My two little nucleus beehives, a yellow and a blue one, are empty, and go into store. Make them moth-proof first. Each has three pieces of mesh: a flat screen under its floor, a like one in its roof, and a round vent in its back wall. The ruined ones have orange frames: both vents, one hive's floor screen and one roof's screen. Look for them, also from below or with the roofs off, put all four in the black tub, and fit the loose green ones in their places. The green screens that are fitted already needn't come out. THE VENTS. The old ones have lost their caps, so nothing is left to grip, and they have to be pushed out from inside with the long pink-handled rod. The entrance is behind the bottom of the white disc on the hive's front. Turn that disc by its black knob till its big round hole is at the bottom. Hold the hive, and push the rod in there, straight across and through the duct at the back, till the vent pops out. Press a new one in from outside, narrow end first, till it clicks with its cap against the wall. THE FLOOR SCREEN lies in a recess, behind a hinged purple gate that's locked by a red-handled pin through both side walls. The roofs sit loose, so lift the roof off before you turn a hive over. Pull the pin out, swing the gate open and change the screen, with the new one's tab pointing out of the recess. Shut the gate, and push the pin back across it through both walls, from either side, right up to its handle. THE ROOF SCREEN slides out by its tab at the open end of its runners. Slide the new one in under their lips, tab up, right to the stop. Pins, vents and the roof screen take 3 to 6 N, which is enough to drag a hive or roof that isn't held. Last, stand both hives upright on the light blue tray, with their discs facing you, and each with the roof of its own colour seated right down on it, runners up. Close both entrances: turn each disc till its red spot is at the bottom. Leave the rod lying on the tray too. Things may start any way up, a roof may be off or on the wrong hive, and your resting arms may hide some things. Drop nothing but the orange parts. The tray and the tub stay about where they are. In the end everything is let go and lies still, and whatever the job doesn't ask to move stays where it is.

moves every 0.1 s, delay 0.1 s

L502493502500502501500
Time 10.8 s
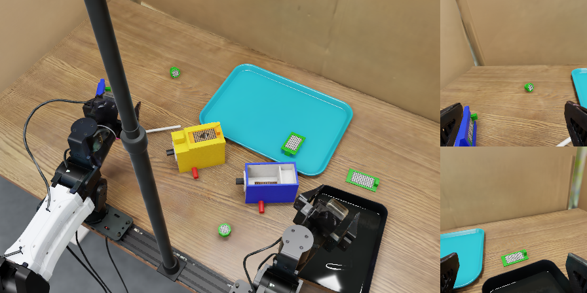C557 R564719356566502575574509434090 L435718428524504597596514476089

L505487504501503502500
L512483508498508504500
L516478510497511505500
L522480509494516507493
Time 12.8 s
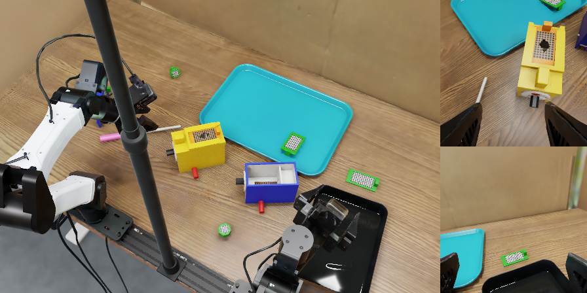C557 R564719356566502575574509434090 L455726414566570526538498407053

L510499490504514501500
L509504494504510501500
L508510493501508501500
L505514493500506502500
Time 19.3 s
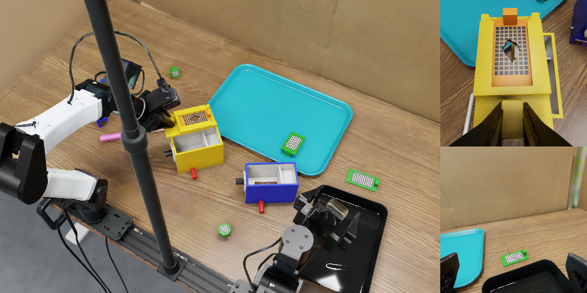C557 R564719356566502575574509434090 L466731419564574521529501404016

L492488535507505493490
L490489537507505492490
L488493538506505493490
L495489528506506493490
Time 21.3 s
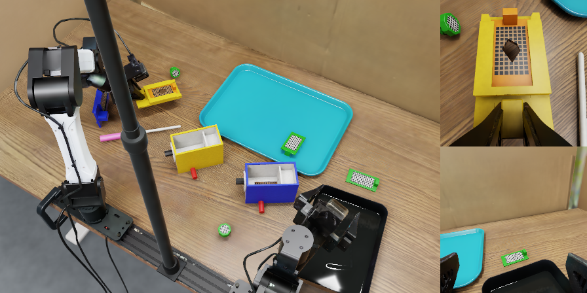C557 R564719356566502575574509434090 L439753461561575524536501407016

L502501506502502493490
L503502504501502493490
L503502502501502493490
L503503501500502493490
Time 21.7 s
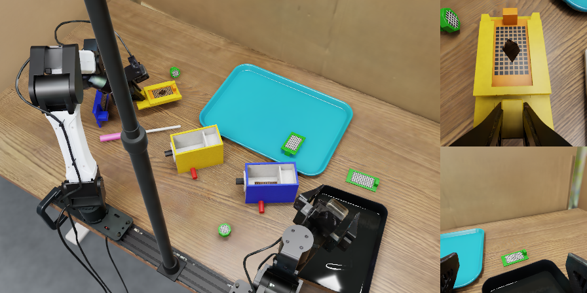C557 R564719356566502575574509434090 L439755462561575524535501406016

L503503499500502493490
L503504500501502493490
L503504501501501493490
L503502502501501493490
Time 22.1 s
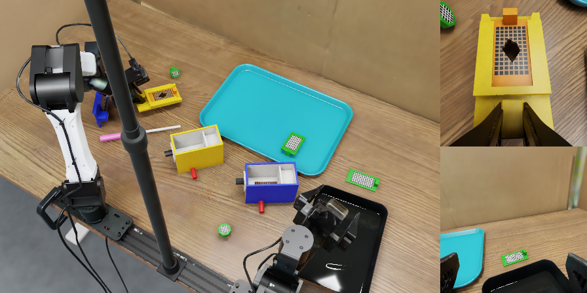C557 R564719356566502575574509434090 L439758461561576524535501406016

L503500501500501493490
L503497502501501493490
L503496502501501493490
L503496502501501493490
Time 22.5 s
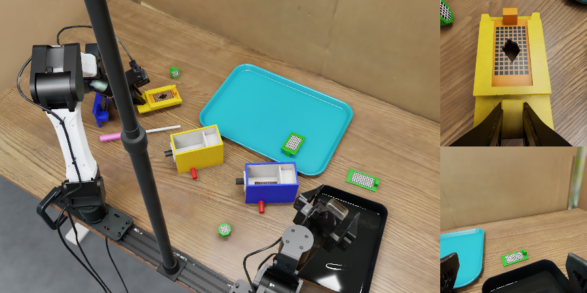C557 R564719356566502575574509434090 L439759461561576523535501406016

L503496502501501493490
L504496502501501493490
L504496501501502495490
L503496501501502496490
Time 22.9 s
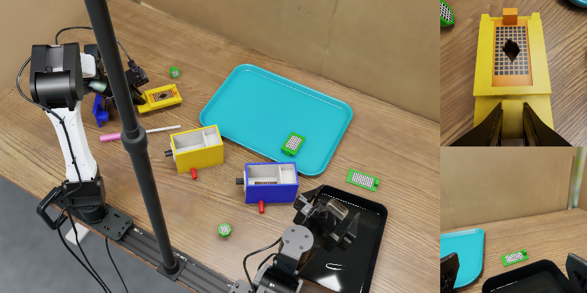C557 R564719356566502575574509434090 L439759461564573523535499406016

L502497502
L500497502
L500498502
L499498503
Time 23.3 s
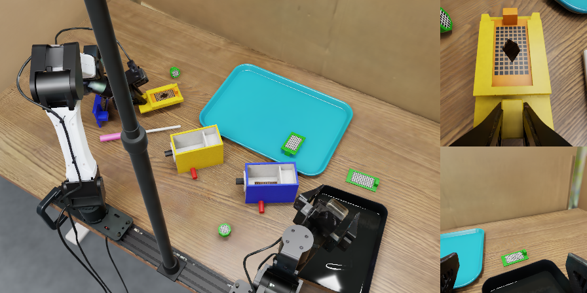C557 R564719356566502575574509434090 L440758461567571523534498406016

L499498503
L499498503
L499499502
hold
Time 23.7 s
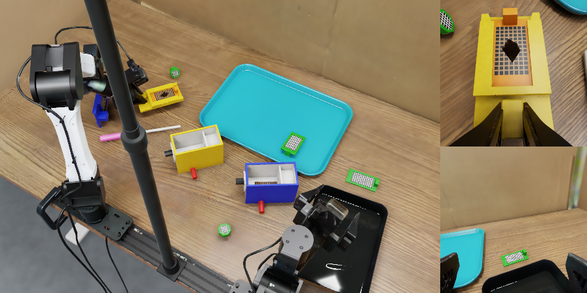C557 R564719356566502575574509434090 L440758462567571523534499406016

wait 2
L500502500
L500505500
L500509500
L500513500500501500490
L500515499
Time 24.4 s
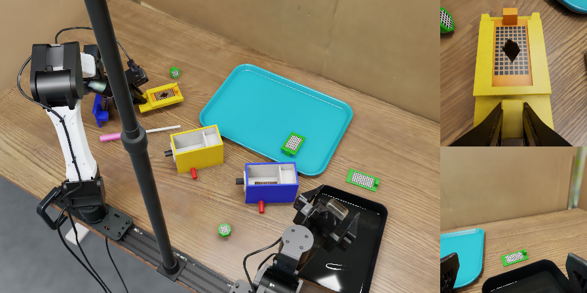C557 R564719356566502575574509434090 L440759462567571523534499406016

L501515498
L501510498
L501508496
L501507495
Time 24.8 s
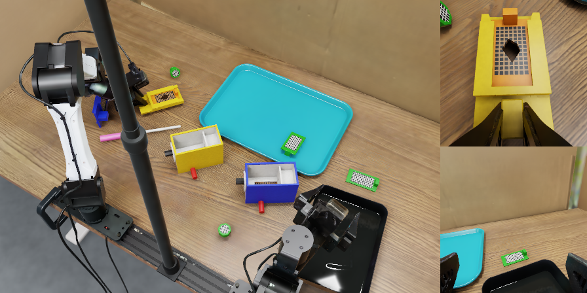C557 R564719356566502575574509434090 L440762463567571523533499406016

L501506494
L501505494499500500526
L501505494499500500527
L501505494499500500519
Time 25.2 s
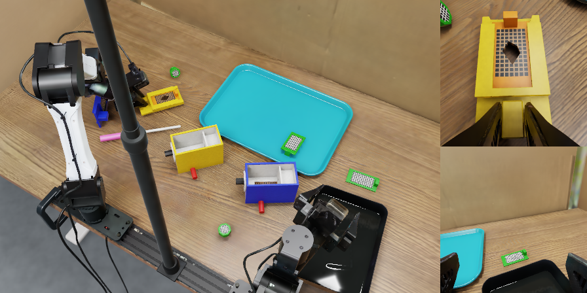C557 R564719356566502575574509434090 L440762463567571523533500406031

L501506494
L501505493
L501504495
L498491503502500500500
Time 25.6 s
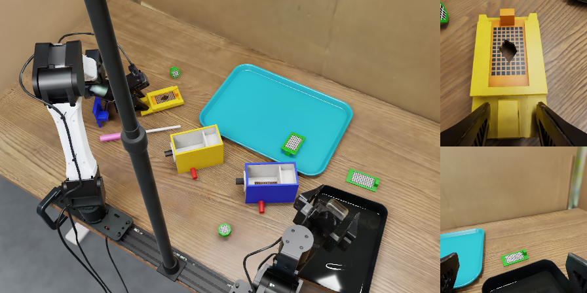C557 R564719356566502575574509434090 L440764462567571523533499406041

L496479510505500501500
L491474509505500501500
L487470508506500501500
L479466506507500504500
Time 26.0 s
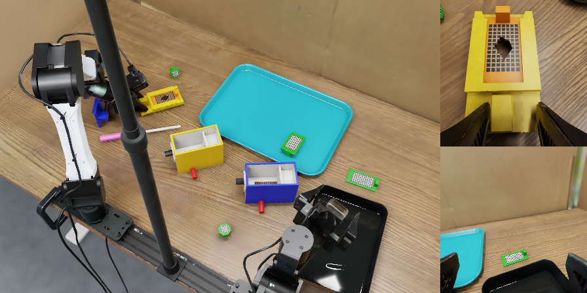C557 R564719356566502575574509434090 L439763461567571521533497406041

L475465503506501507500
L475465500506502511500
L475467498506503515500
L483472492505505520500
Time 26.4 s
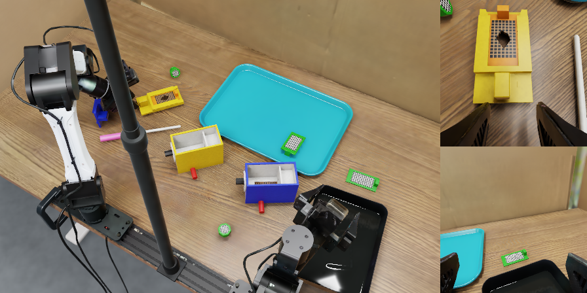C557 R564719356566502575574509434090 L433756457564574519533495406041

L490476489504507523500
L490479486501505526505
L489481485499503527505
L485482485499501528500
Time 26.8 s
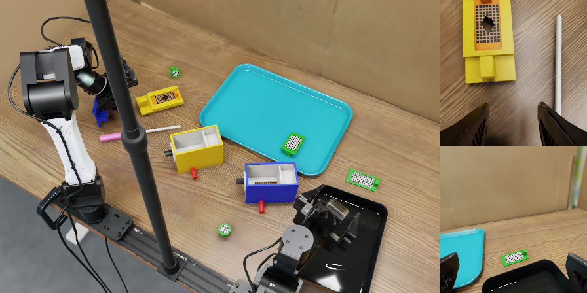C557 R564719356566502575574509434090 L430750450550585513529498404044

L482481486499501528500
L481481485499501529500
L481481486499501529500
L481486482498502528505
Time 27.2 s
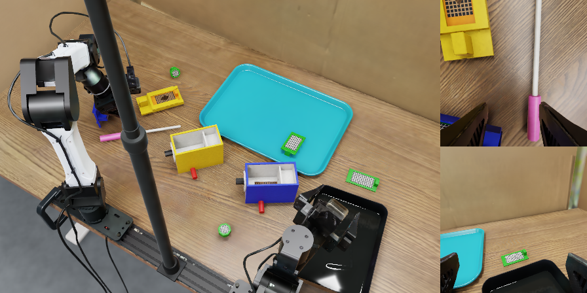C557 R564719356566502575574509434090 L427748442528596505524498403045

L482491480498502526505
L484494483499502521500
L485500488500501517500
L485504494501500514500
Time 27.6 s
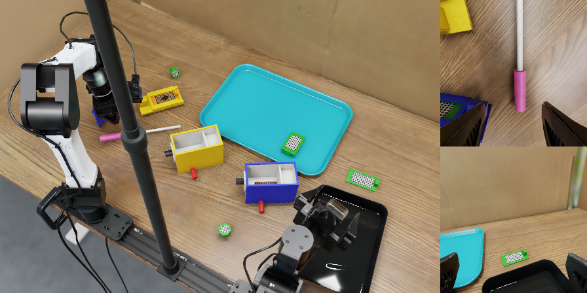C557 R564719356566502575574509434090 L423746436508600500521498402050

L489508496501500511500
L493508498501500508500
L496508498500500506500
L497507498499499505500
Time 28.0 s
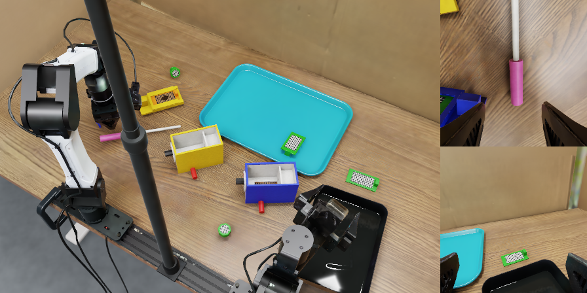C557 R564719356566502575574509434090 L420750434500600499520499402050

L498508498499499504500
L499509498498500504500
L499509498499500504500
L498509499499500504500
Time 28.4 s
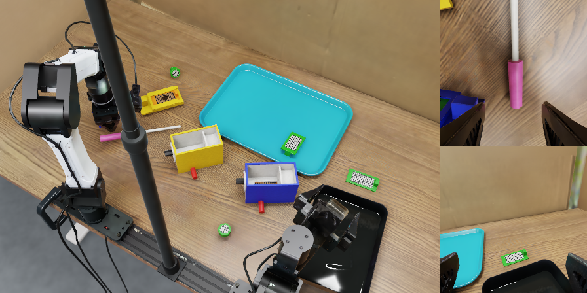C557 R564719356566502575574509434090 L420752434500600499521499402050

L498507498499500504500
L498504499499500504500
L498502499500500503500
L498501499500500503500
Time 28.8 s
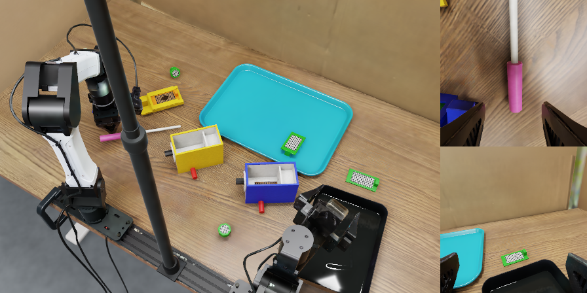C557 R564719356566502575574509434090 L420754434500600498521498402050

L498501499500500503500
L498500499500499503500
L499500499500500503500
hold
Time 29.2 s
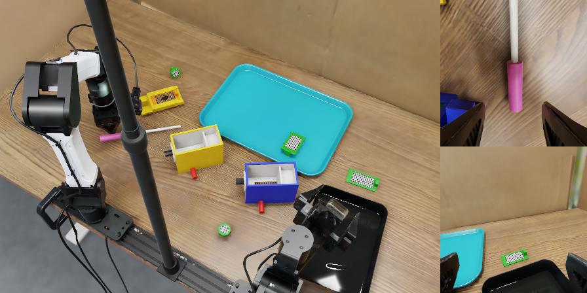C557 R564719356566502575574509434090 L420754434498600498521498402050

hold
hold
hold
hold
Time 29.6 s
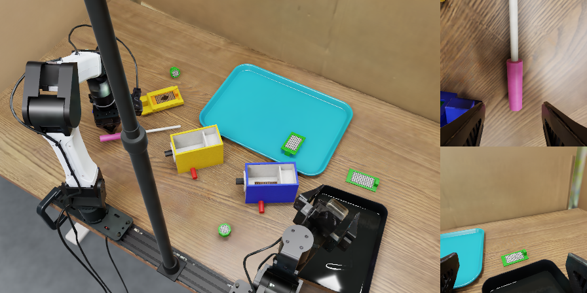C557 R564719356566502575574509434090 L420754433497600498521499402050

hold
L500503500
L500505500
L500511500
L500516499
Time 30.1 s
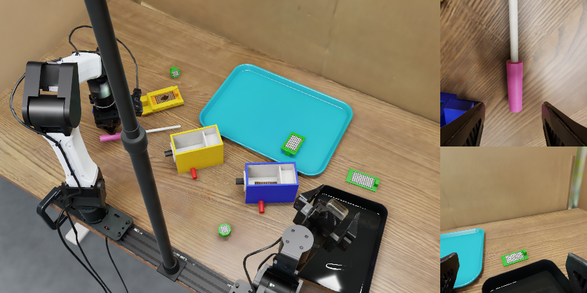C557 R564719356566502575574509434090 L420755434497600499521499402050

L500521498
L500522497
L500516498
L499513498498500500495
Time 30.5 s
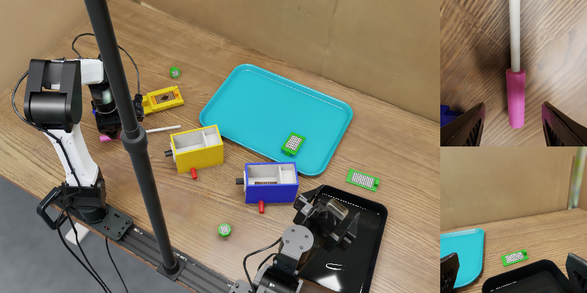C557 R564719356566502575574509434090 L420761433497600499521500402050

L499511499499500500495
L499512499
L499509498
L499508499
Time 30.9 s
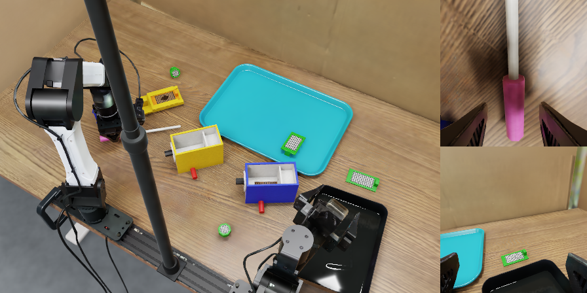C557 R564719356566502575574509434090 L420764433497600498521499402046

L499508500
L499509500
L499509499
L499507499
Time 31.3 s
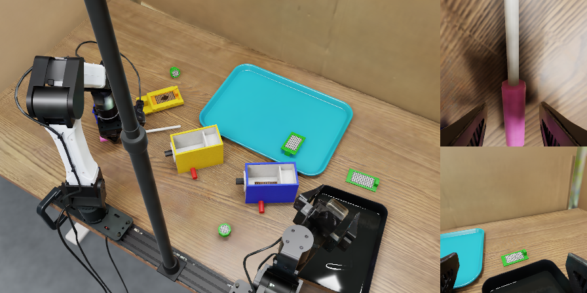C557 R564719356566502575574509434090 L420767433497600499521499402046

L498505499
L498503500
L499503500
L499502500
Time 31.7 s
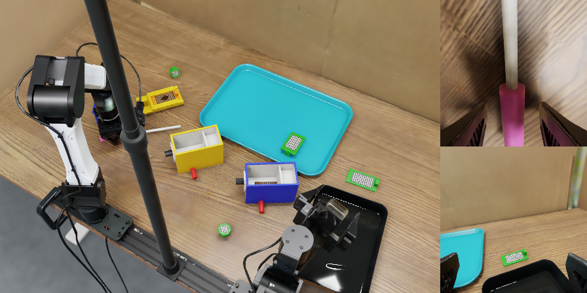C557 R564719356566502575574509434090 L420768433497600498521499402046

L499502500500500500460
L499502500500500500460
L499501500500500500478
L499501500500500500483
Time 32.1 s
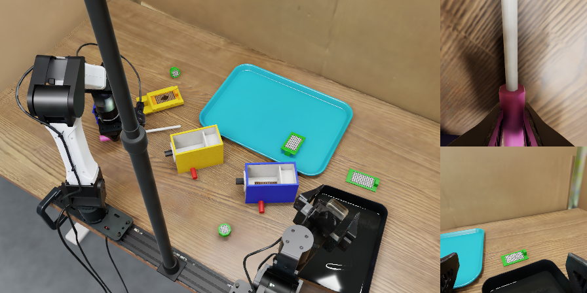C557 R564719356566502575574509434090 L420768433497600498521499402017

L499501500500500500483
L499501500500500500483
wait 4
L500491506502500500490
L501481513504500500490
L501474513505500500490
L501469514506500500490
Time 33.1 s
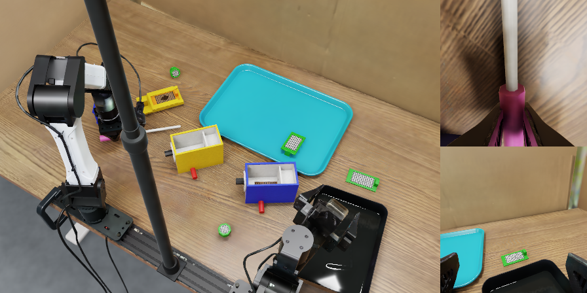C557 R564719356566502575574509434090 L420767433496600498521498402017

L501461512506500499490
L501454512507500499490
L503452512508498499490
L506453510508495499490
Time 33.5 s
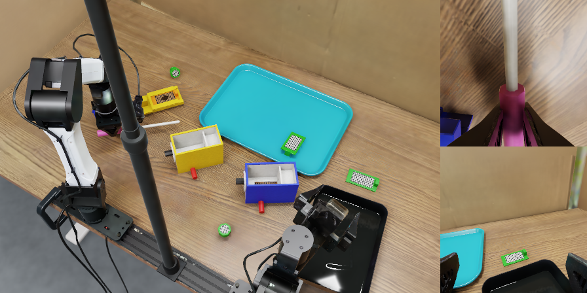C557 R564719356566502575574509434090 L419759432496600496521497402017

L508467499505490499490
L511480489502486500490
L515488490503481499490
L517492492505477499490
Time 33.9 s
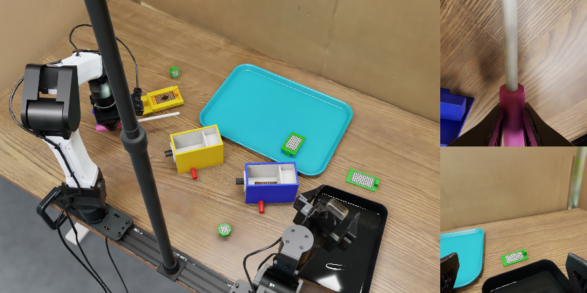C557 R564719356566502575574509434090 L422753430496600497530498405017

L517495491505475499490
L517496490504474499490
L514502492503477499490
L510506494502481499490
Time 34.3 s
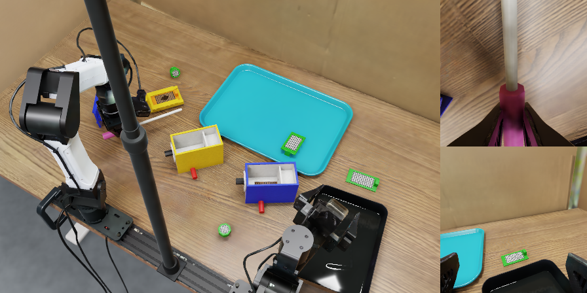C557 R564719356566502575574509434090 L427755426496600496550499413017

L507508495501486499490
L505504496500491500490
L505504498500494499490
L504505499501496499490
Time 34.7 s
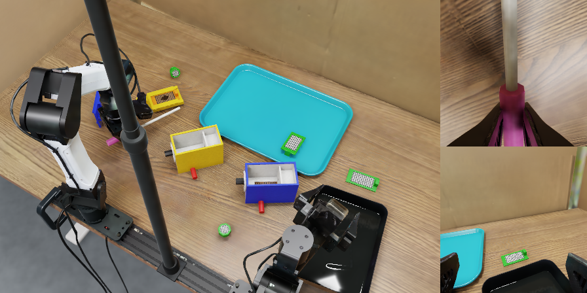C557 R564719356566502575574509434090 L428758425496600496559499419017

L504506499
L504506499
L504504499
L503504499
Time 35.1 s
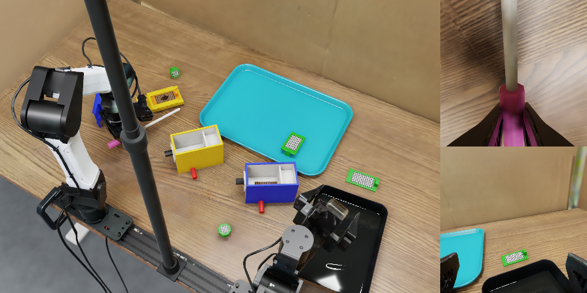C557 R564719356566502575574509434090 L428761425496600497560500420017

L503504500
L503503500
L503500500
L503498500
